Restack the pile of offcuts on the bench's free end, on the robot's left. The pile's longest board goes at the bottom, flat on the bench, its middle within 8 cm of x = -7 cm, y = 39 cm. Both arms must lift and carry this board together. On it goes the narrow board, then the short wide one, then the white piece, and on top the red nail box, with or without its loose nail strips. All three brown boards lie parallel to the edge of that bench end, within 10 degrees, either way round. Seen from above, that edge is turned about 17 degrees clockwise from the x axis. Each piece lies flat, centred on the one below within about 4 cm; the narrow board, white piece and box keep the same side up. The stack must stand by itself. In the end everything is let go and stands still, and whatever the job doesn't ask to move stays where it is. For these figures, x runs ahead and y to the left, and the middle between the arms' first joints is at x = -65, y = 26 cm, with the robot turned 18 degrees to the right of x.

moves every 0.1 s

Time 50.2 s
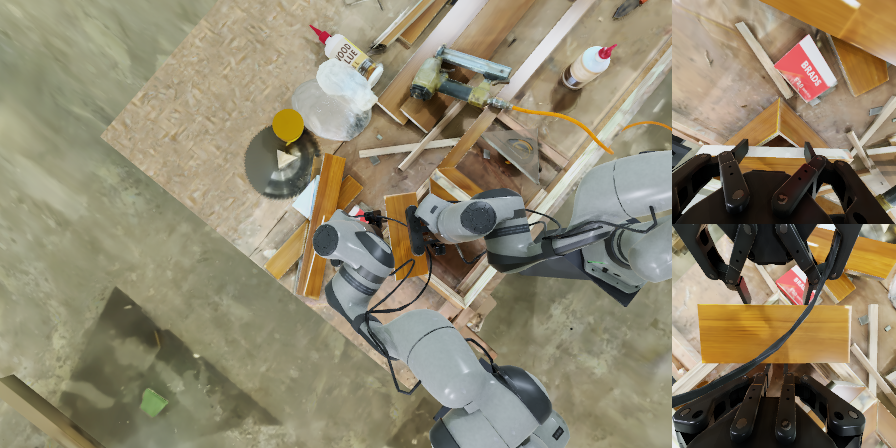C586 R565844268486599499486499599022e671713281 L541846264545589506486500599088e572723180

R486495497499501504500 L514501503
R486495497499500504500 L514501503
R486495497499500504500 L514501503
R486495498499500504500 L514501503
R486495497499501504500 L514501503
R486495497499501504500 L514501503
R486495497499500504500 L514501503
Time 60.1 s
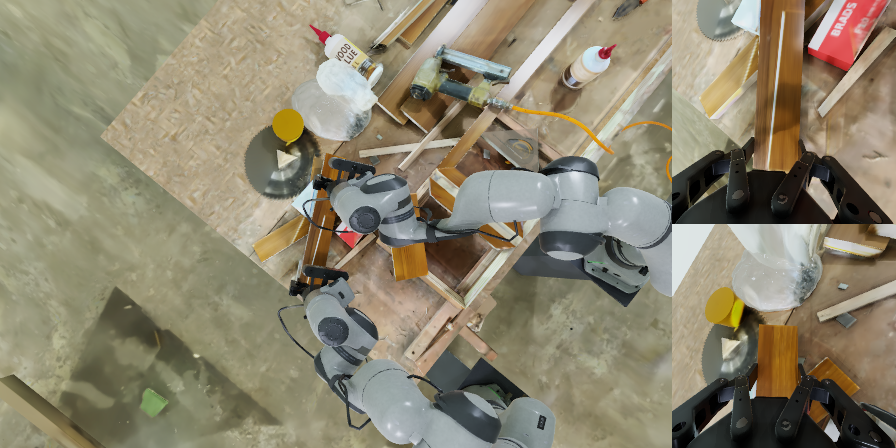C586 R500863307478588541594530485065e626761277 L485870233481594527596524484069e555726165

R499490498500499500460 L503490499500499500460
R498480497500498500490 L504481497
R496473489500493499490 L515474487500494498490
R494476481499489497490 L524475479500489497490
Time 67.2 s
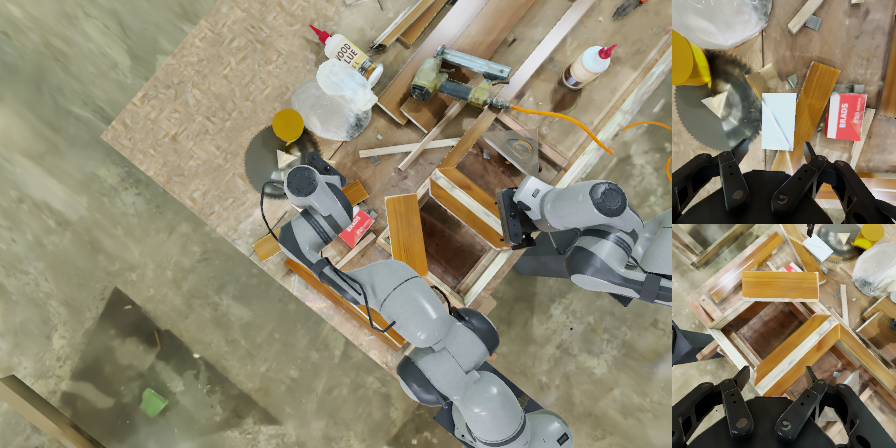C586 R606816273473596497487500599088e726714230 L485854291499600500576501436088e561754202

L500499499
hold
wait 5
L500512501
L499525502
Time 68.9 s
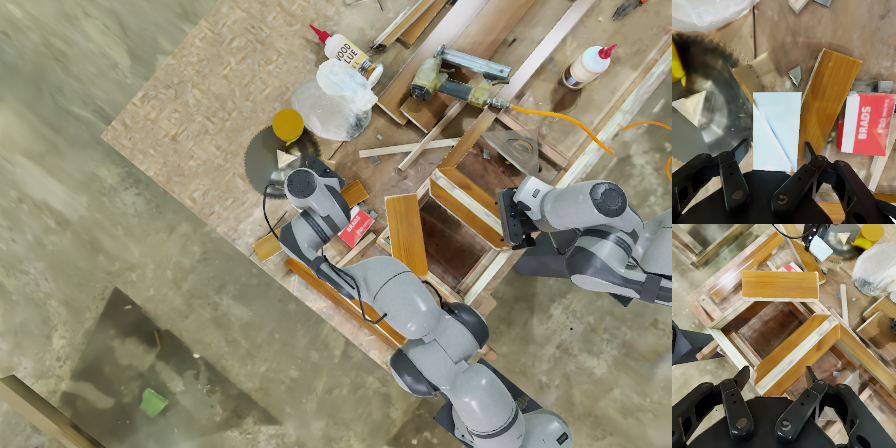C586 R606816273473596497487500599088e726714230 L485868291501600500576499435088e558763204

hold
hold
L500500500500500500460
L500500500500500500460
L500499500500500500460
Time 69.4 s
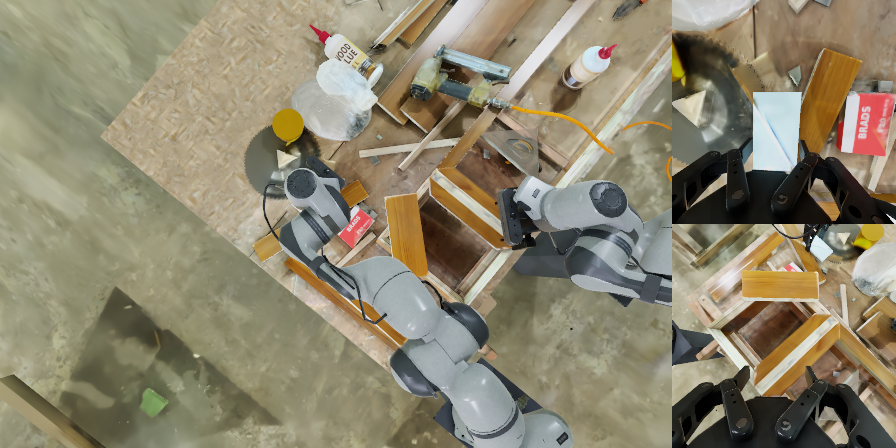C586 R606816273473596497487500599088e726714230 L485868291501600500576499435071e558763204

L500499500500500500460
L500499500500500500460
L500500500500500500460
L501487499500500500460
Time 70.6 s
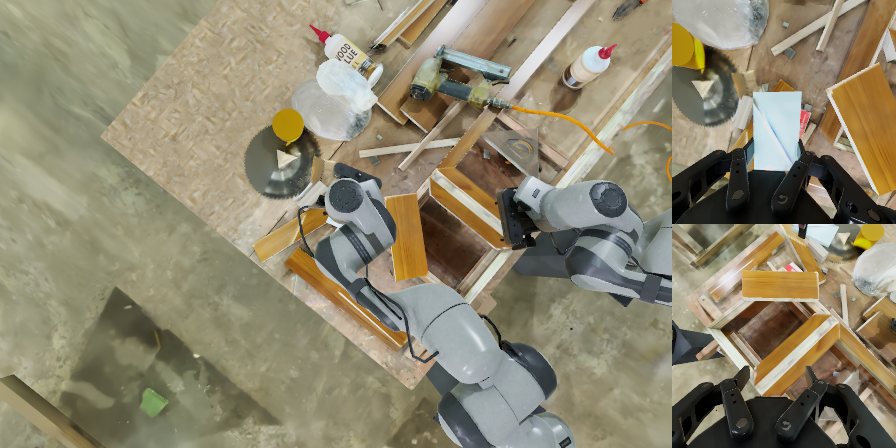C586 R606816273473596497487500599088e726714230 L512835279501600500593499464066e578725188

L558485472500480501490
L559495471500480501490
L559499471500480501490
L558501473500480501490
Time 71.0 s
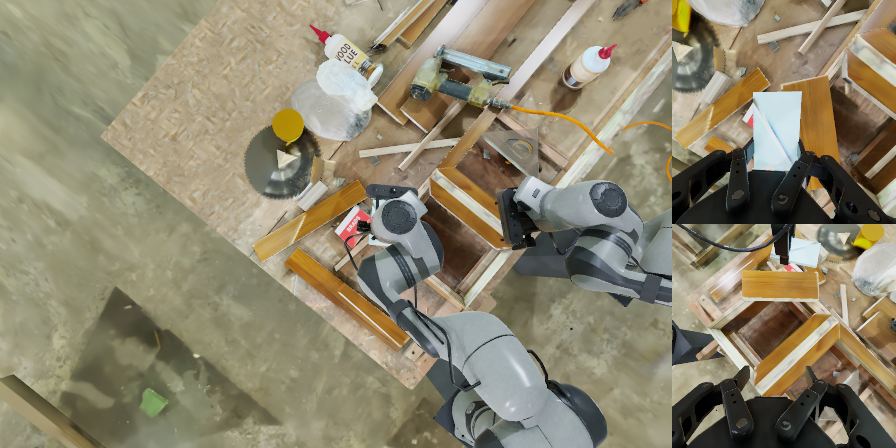C586 R606816273473596497487500599088e726714230 L538833267501600499600499494066e590713175

L556500474501481501490
L538508482501487500490
L520517490501493500490
L503521499500497500490
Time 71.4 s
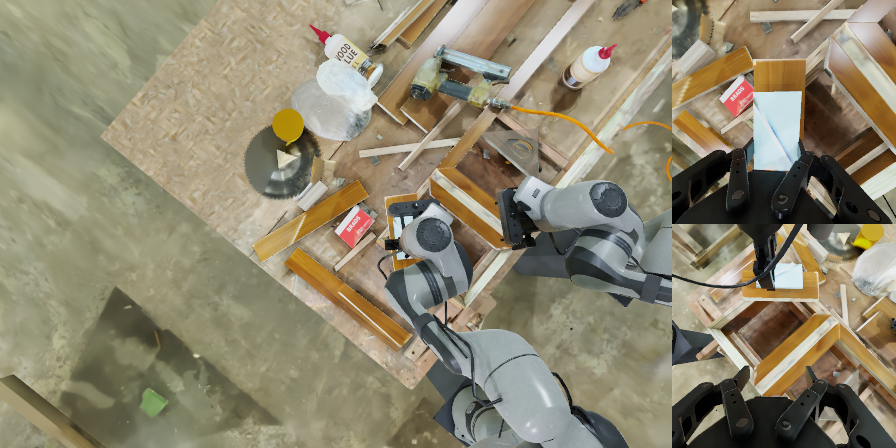C586 R606816273473596497487500599088e726714230 L552837260501600499599499510066e595709168

L501517502
L500509502
L499507501
L499504501
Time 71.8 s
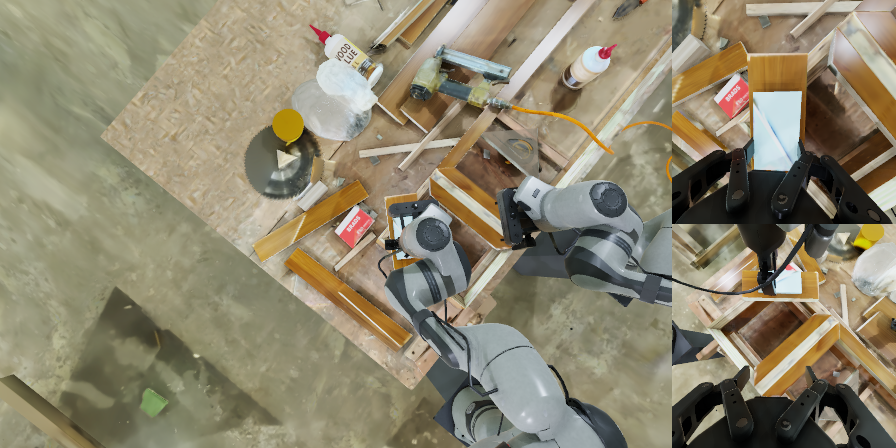C586 R606816273473596497487500599088e726714230 L553841260500600499599500510066e595710170

L499502501
hold
hold
L499499501501499500521
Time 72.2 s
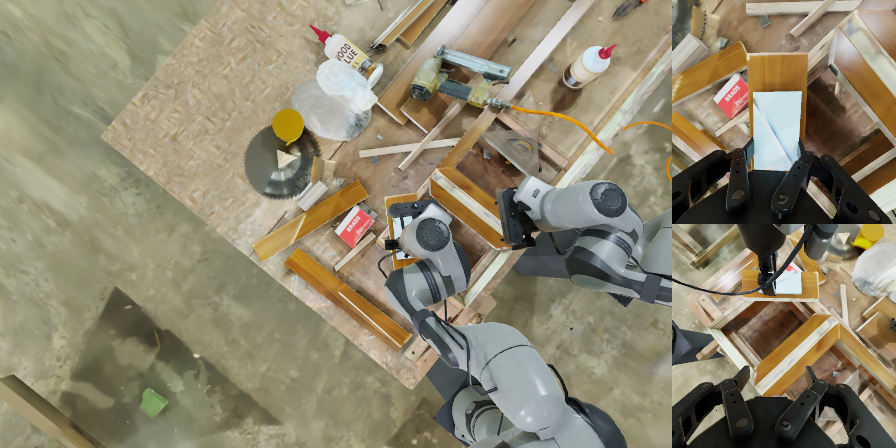C586 R606816273473596497487500599088e726714230 L553841260500600499599500510066e595710170

L499499501501499500521
L494486502500502500521
L489474502500505500515
L465477506500515500506
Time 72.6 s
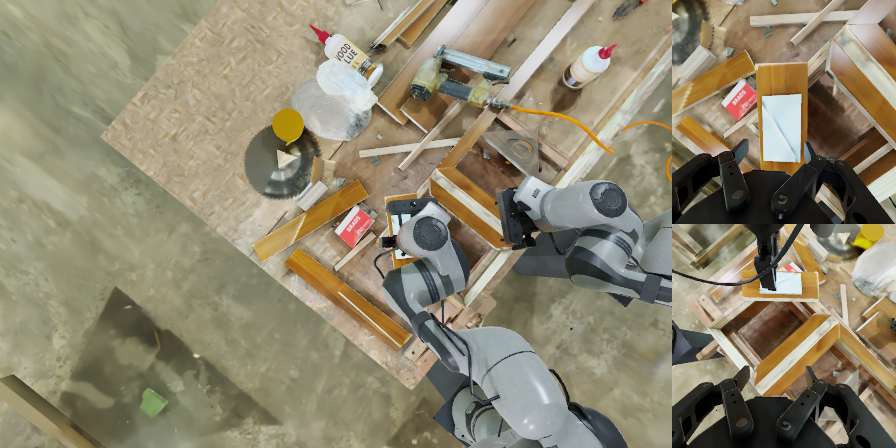C586 R606816273473596497487500599088e726714230 L549834262500600500600500503087e594710170

L445492509500524500500
L433507513499526499500
L436507515499527499500
L440509515500526499500
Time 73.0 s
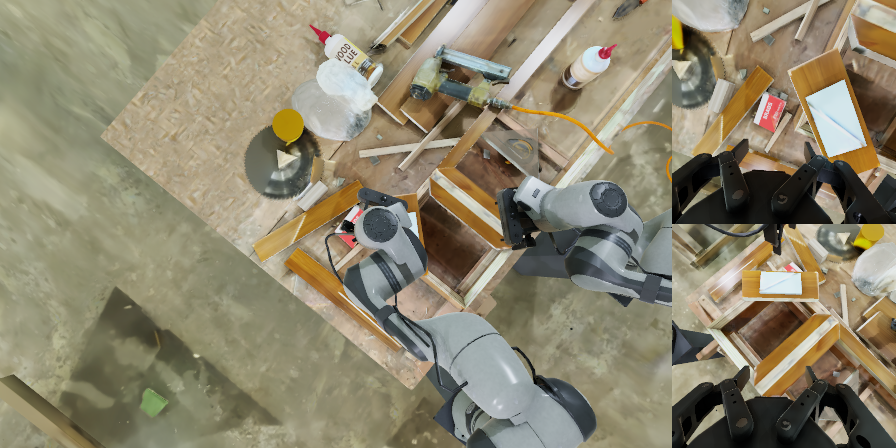C586 R606816273473596497487500599088e726714230 L522836266500600500593500464087e584717179

L439516513500525499500
L442527514500525499500
L445531515500524499500
L447534514500523499500
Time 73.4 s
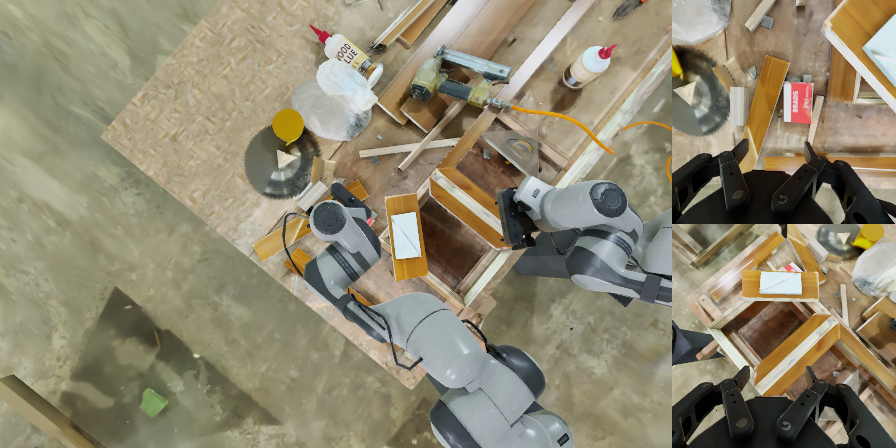C586 R606816273473596497487500599088e726714230 L497847270500600499573499432087e570730189

L446535513500522500500
L454530511500519500500
L464523510500516499500
L482509506500508499500
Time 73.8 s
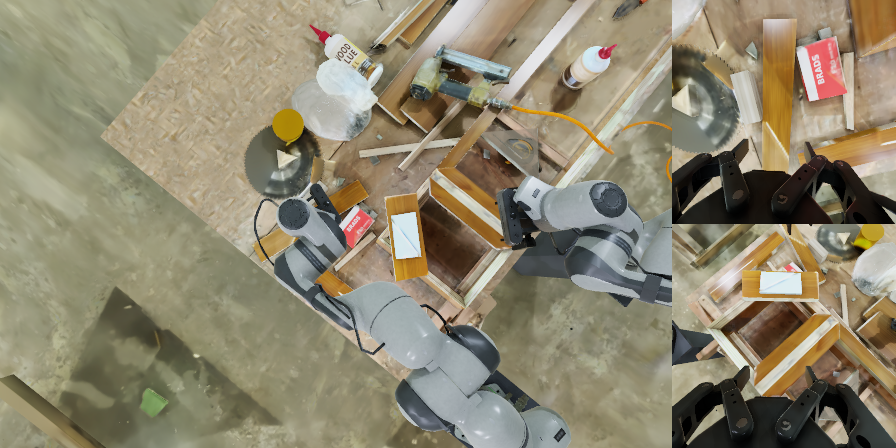C586 R606816273473596497487500599088e726714230 L480859274501600500553499415087e558745194

L494501502
L502498500
hold
hold
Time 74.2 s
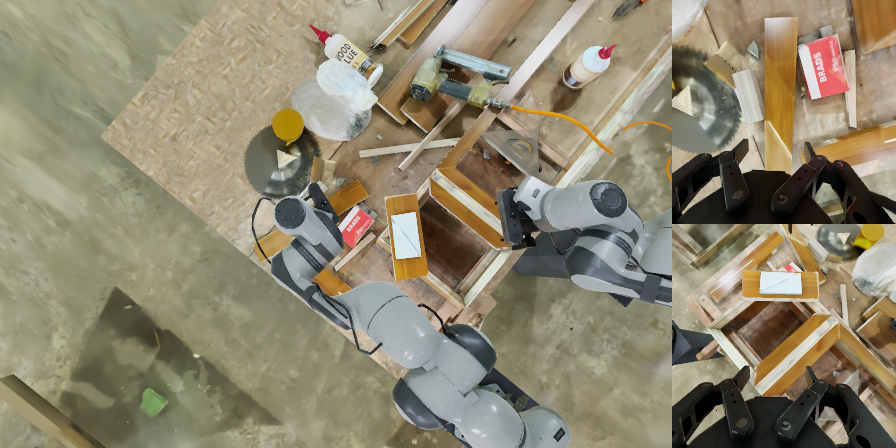C586 R606816273473596497487500599088e726714230 L480859274501600500553499415087e557747194

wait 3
L500513500
L499526500
L498532501501499501500
L498527502
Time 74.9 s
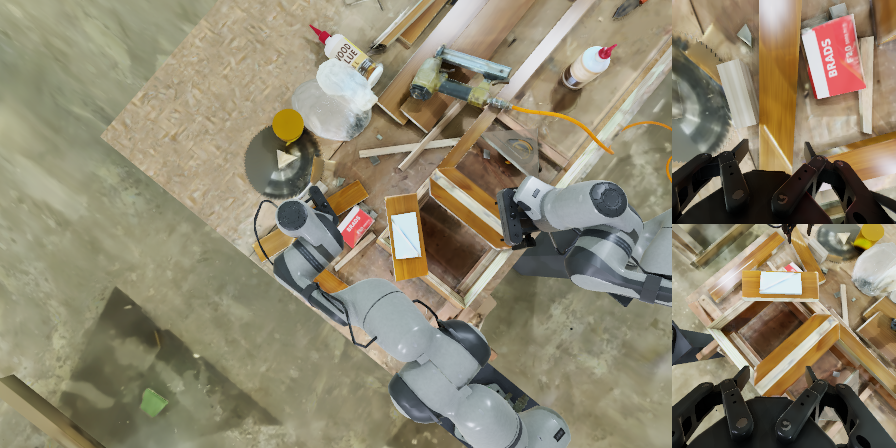C586 R606816273473596497487500599088e726714230 L479869274500600500553500415087e556751196

L500517501
L500516501
L499509501
L499503501
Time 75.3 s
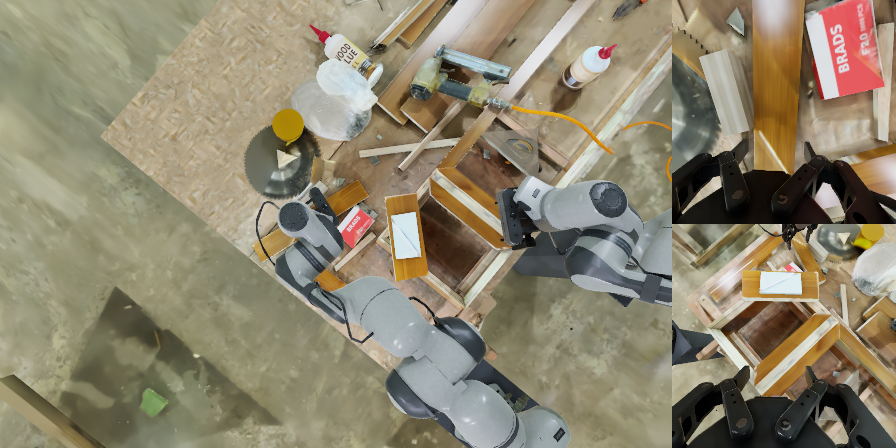C586 R606816273473596497487500599088e726714230 L479875274500600500553500415087e555754197

L499497501
hold
hold
hold
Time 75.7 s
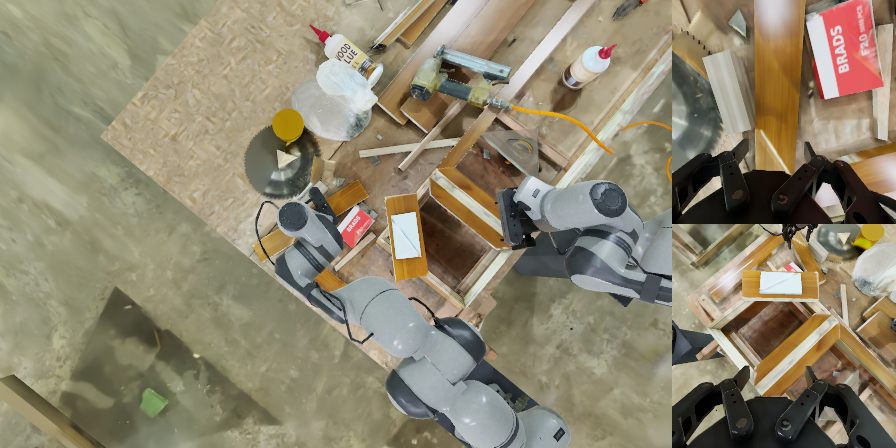C586 R606816273473596497487500599088e726714230 L479874274500600500553500415087e555754196

hold
L500500500500500500460
L500500500500500500460
L500500500500500500460
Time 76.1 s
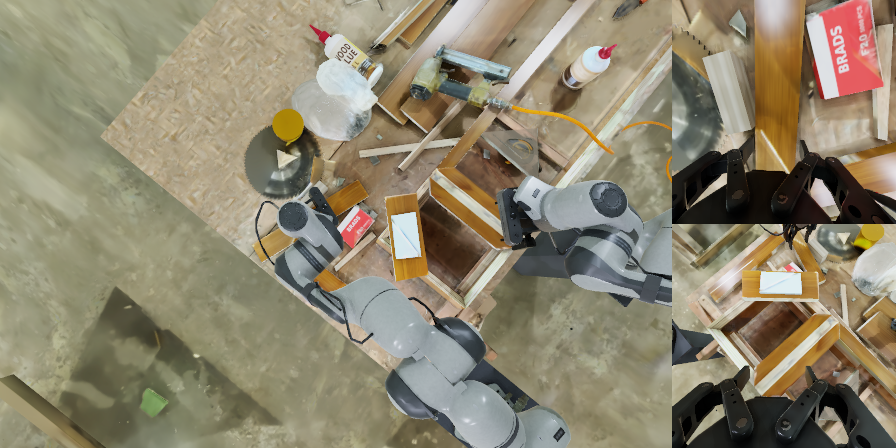C586 R606816273473596497487500599088e726714230 L479874274500600500553500415069e555754196

L500500500500500500460
L500500500500500500460
L500500500500500500460
L501487499500500500460
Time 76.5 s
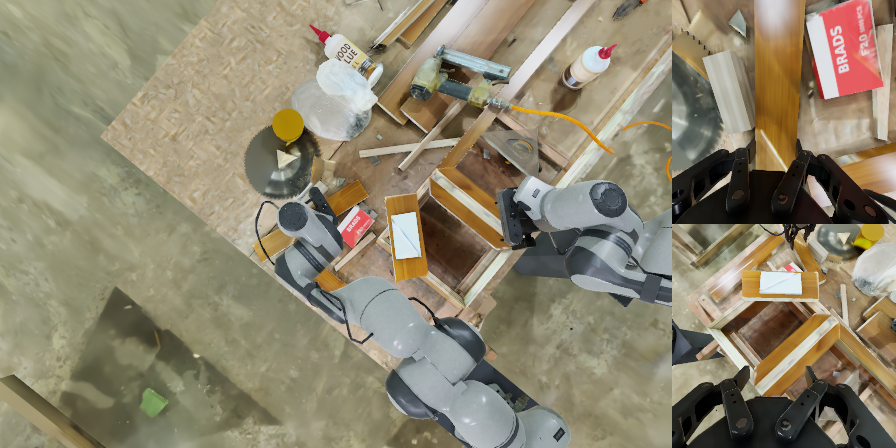C586 R606816273473596497487500599088e726714230 L479874274500600500553500415060e555753196

L501476498500499500460
L507467488500490500490
L512470478500481500490
L518480468500475500490
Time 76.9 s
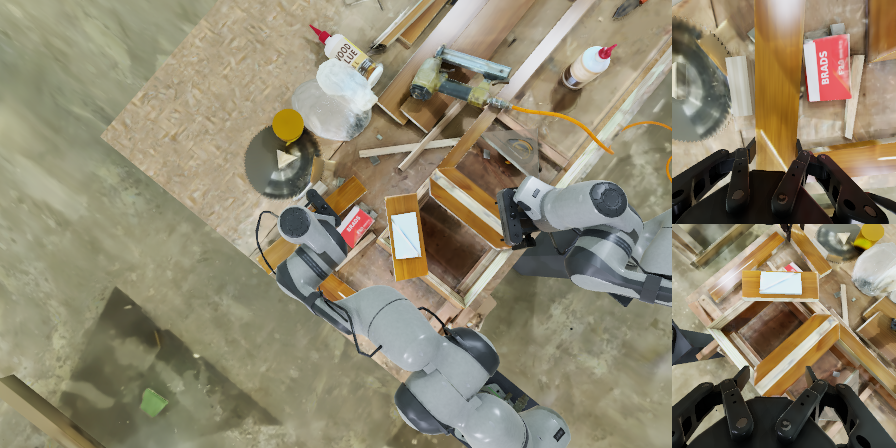C586 R606816273473596497487500599088e726714230 L482862268501600500570499428060e559742192

L521486465500470501490
L523493464500468501490
L524497465500469501490
L523499465501469501490
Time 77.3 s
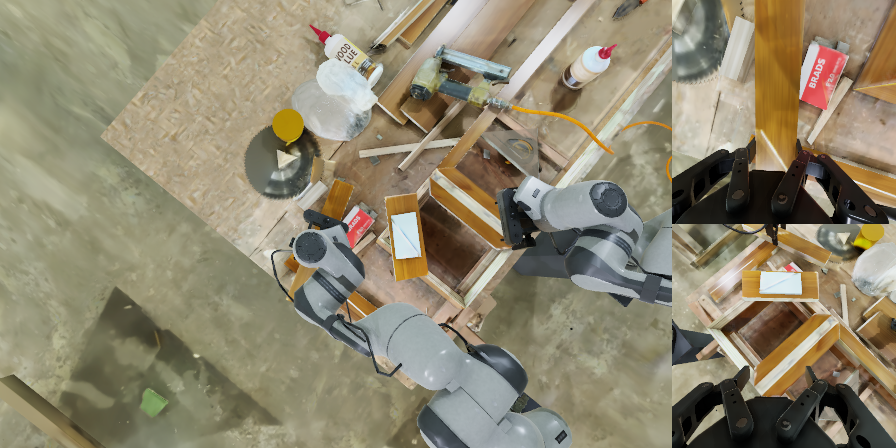C586 R606816273473596497487500599088e726714230 L492859253501600499595499469060e567729186

L522499466501469501490
L523499467501469501490
L524499469500469501490
L524499470500468501490
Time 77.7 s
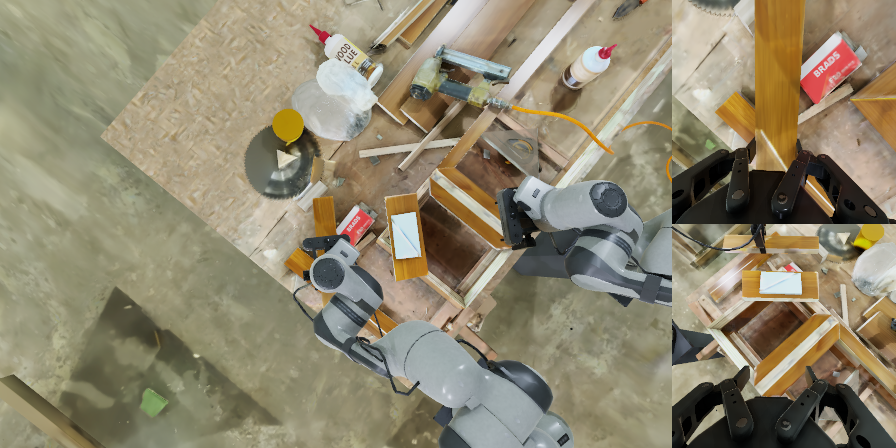C586 R606816273473596497487500599088e726714230 L502860239500600499599500517060e575721180

L523498470501468501490
L522498471501469501490
L522499471501469501490
L524503468500469500490
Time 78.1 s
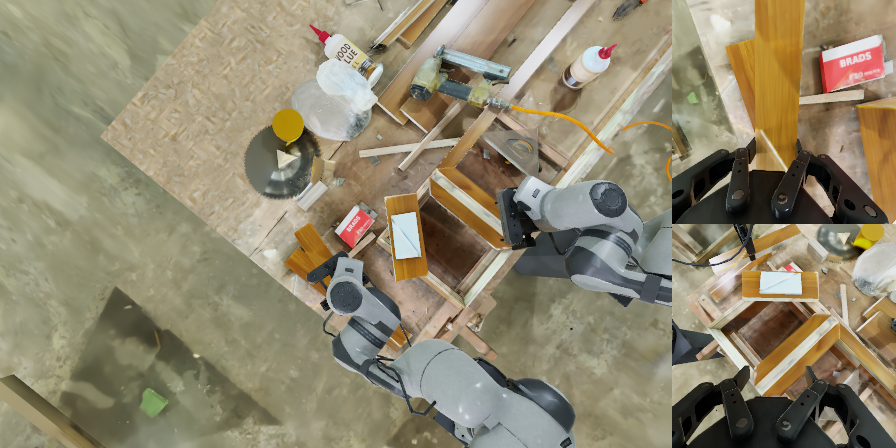C586 R606816273473596497487500599088e726714230 L511860226500600499579500561060e581715174

L526507463500470500490
L518513471501480501490
L510517485501490502490
L502516497501495501490
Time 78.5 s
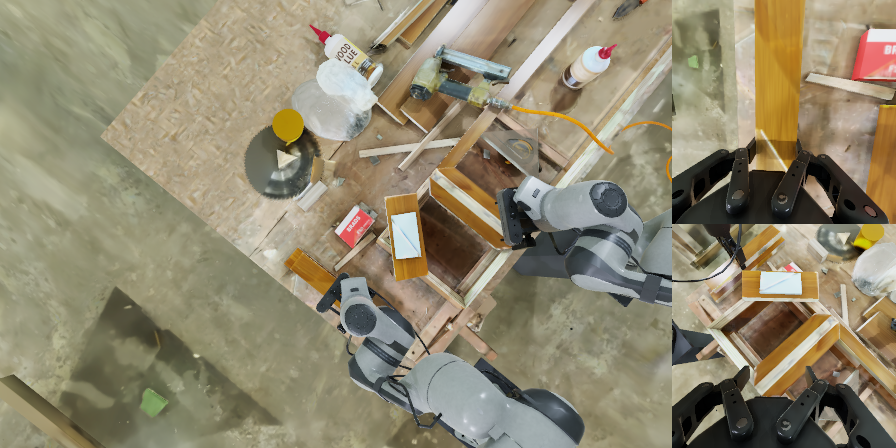C586 R606816273473596497487500599088e726714230 L519866215500600499561501579060e583713171

L500514501
L498508502
L497506500
L497503501
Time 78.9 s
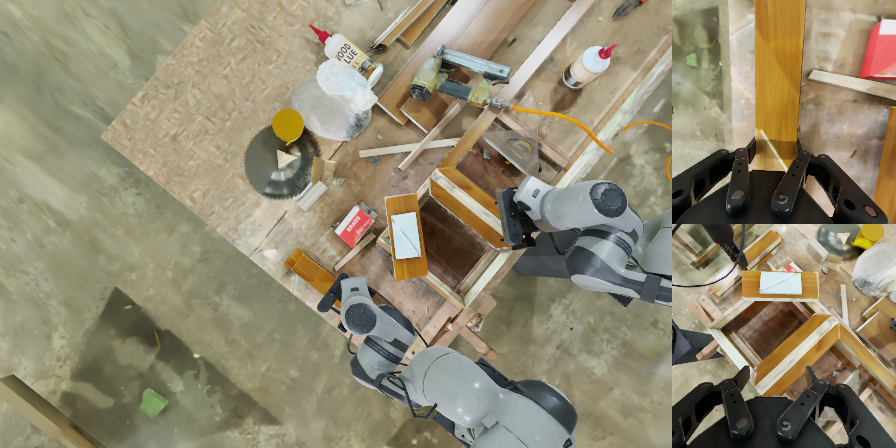C586 R606816273473596497487500599088e726714230 L519869215500600500560500580060e581715174

L498501501
hold
hold
hold
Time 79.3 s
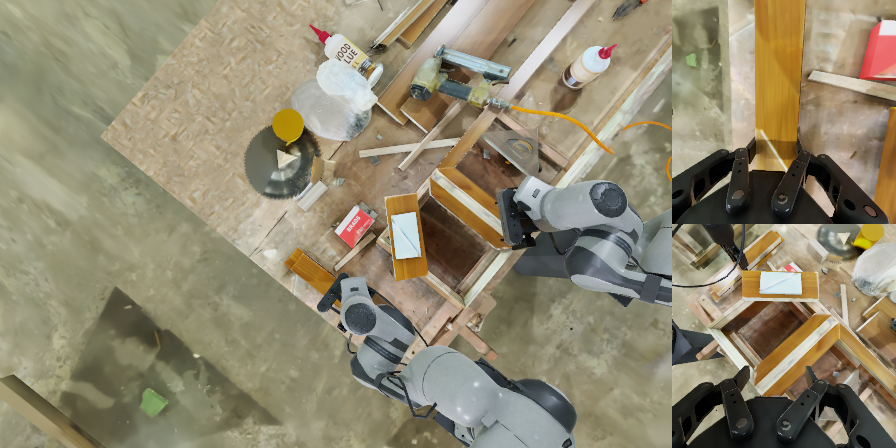C586 R606816273473596497487500599088e726714230 L518869216500600500560500580060e581715175

hold
hold
hold
R494502499500500500460 L500499500500500500528
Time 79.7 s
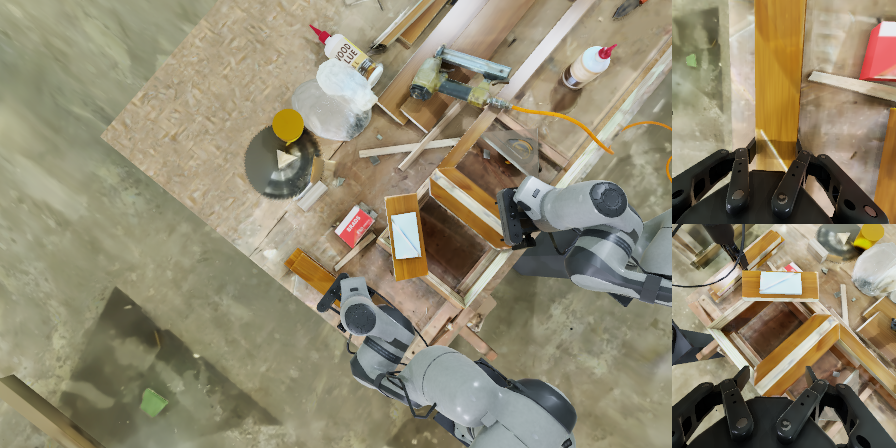C586 R606816273473596497487500599086e725714230 L518869216500600500560500580060e581715174

R488505498500500500460 L500499500500500500528
R479508498500500500460 L501484501500500499528
R475510498499500500460 L502470502499499499521
R470511496499501500460 L506455511498493496512
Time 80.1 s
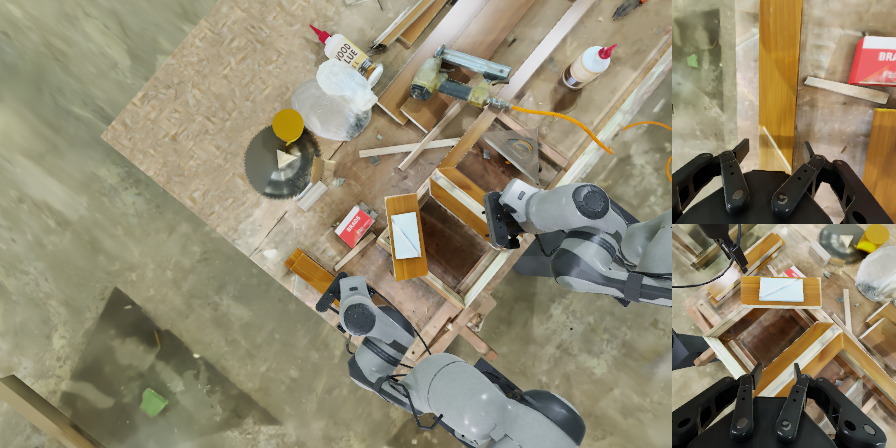C586 R598819272473596496486500599050e716710235 L518861217501600500558499581087e584713170

R467512496500501500468 L510453519497488493500
R466513496501501500477 L514454533496483489500
R466514496500501500487 L517455541495478486500
R466513496 L520464551495477485500
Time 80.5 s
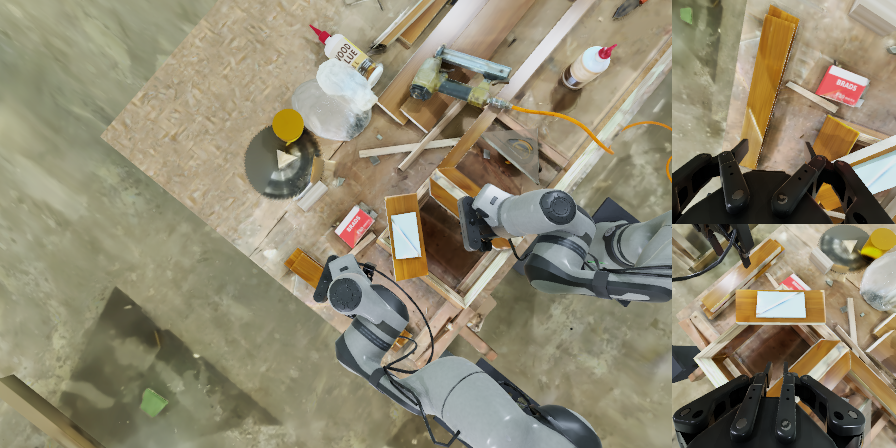C586 R584825270473596496487500599022e701706244 L525841232518598499533495594088e587711167

R465513496 L520473555495477485500
R468512497 L521487559495477485500
R471512497 L522492561496477485500
R477509498 L518497552496482488500
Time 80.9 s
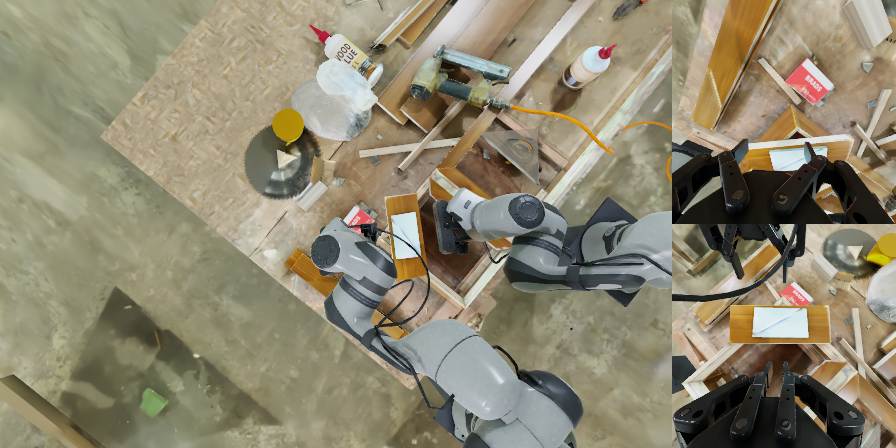C586 R572829268473596496487501599022e688706254 L534835257538592503498498600088e583717179

R481507498500501500500 L515499541497486491500
R490503499 L507498520498492495500
R496501499 L502498504
L499499497
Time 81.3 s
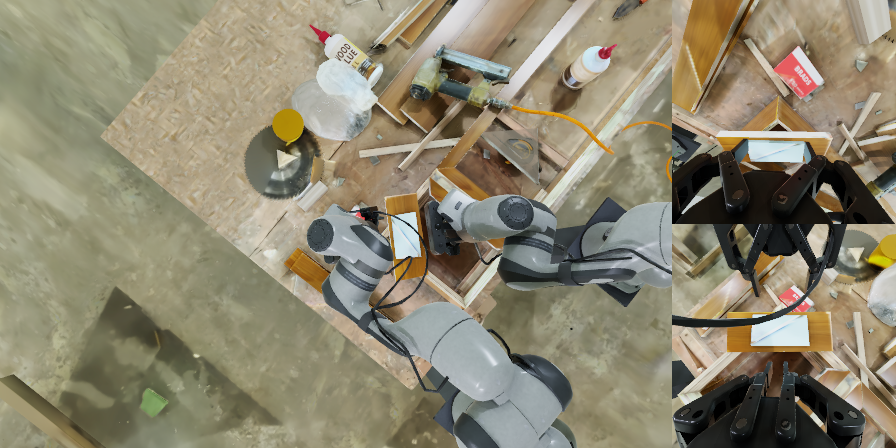C586 R568831267473596496488501599022e684706258 L537835265544590505489500599088e581721185

L500500498
L501500498
L501500498
hold
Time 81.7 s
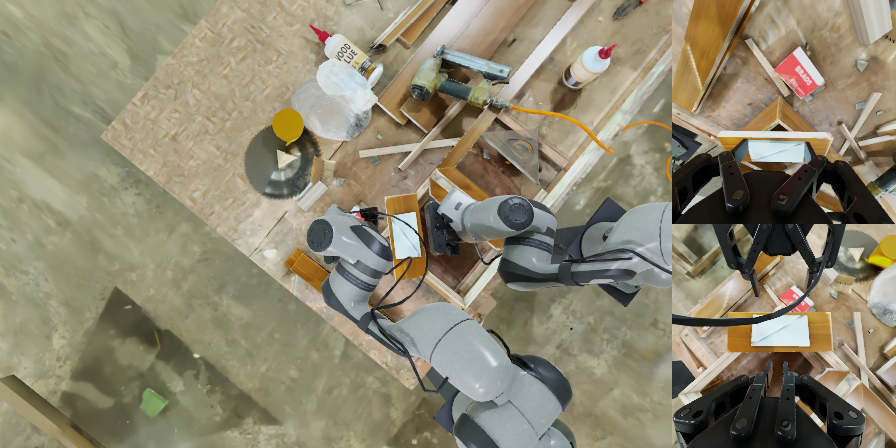C586 R568831267473596496488501599022e684706258 L537835265544590505489500599088e581721184

hold
hold
R500513502 L501513498500498500500
R500525504500498500500 L501525497500497500500
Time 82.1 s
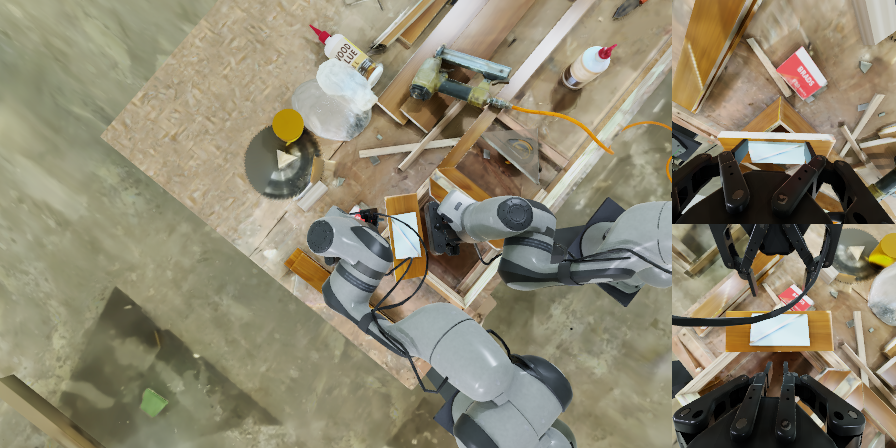C586 R569833268473596496488500599022e683707260 L537838264544590505487501599088e581721185

R498530504 L501530499500497500500
R496524504500499500500 L501525501
R492513500 L506514503
R487508497 L511509503
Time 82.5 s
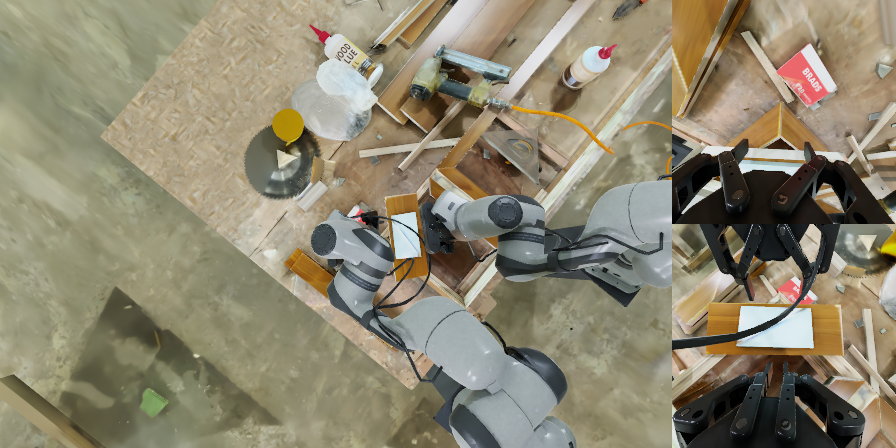C586 R567842268473596496486500599022e676709269 L539847264544590505485502599088e580723187

R483503498 L515503504
R483502499 L516500503
R486498498 L513499502
R488496497 L514499502
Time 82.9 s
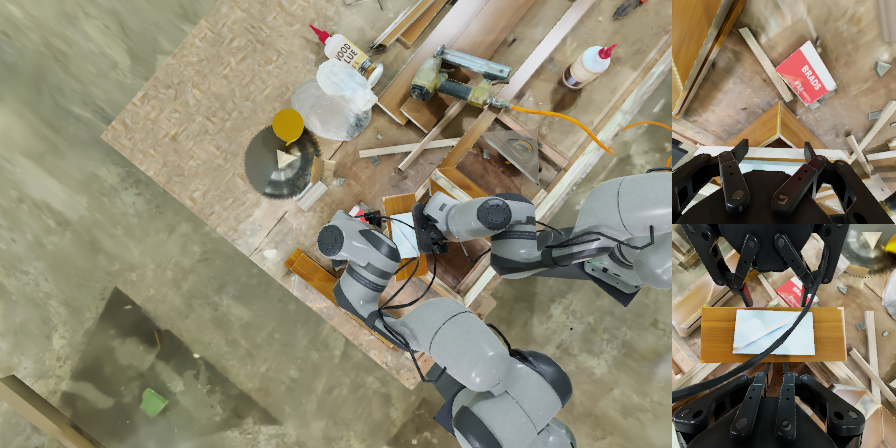C586 R564844269475597497486500599022e673711272 L540847264541591506485500599088e581722186

R488496497 L515500502499500497500
R488496497 L515499502499500497500
R488496497 L515499502499500497500
R488496497 L515499502500500497500
R488496497 L515499502500500497500
R488496497 L515499502500500497500
R488496497 L515499503500500497500
R488496497 L515499503500500497500
R488496497 L515499503500500497500
R488496497 L515499503500500497500
R488496497 L515499503500500497500
R487486496499499503500 L514490501500499497500
R486477495499498503500 L513481499500499497500
R479474488499495502500 L506478490500495497500
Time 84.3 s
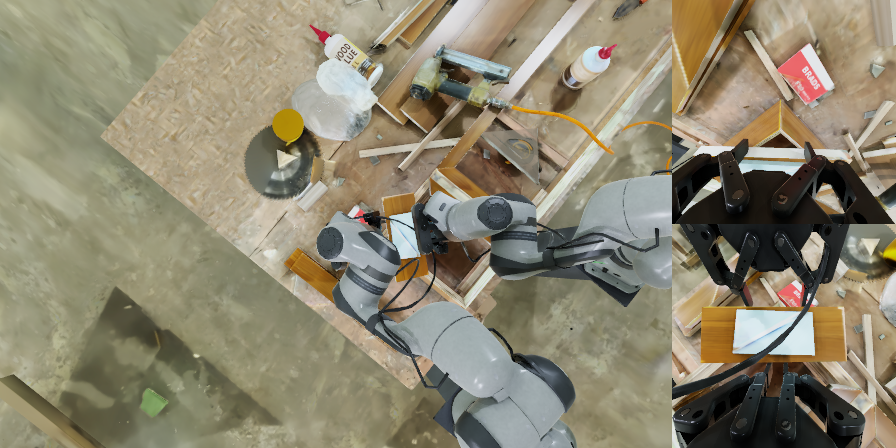C586 R563840268475597496483499599022e673710271 L539843263541591507482500598088e582720184

R473479482499492502500 L501484482499492497500
R465489475498488503500 L493494474500488497500
R461494474498486503500 L490498473501486498500
R460496471498486502500 L489500471501485498500
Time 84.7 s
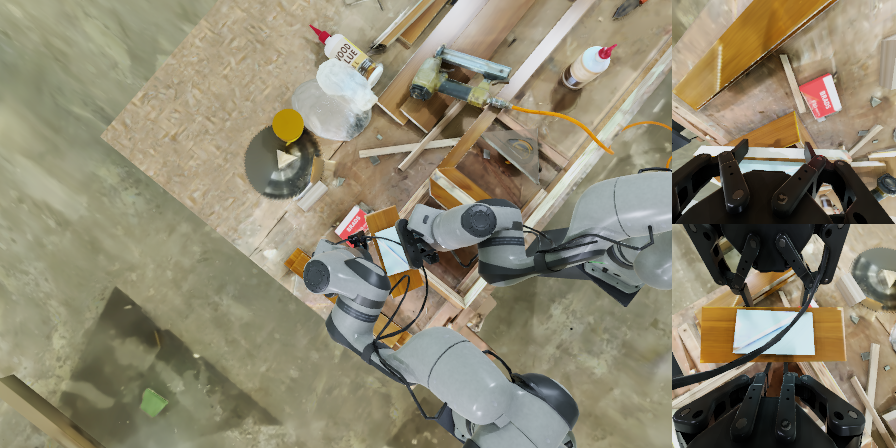C586 R553837259476597491465500594022e668713274 L530840250539591514464501593088e582716176

R460495471499486502500 L488499472501486498500
R460496470499486502500 L488500473501486498500
R460499469499485502500 L488502473501486498500
R460504469498486501500 L488506474502486498500
